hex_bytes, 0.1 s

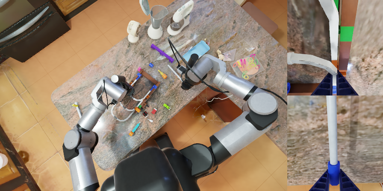R 280 906 214, 2 100 -3, 78 1 63, 16. L -85 912 216, 18 96 23, -78 0 62, 8. Camera 960, 0 99 17, 100 0 0

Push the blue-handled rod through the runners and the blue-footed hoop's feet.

78D75B7E68077F97B9FFF800800800800800800FFF
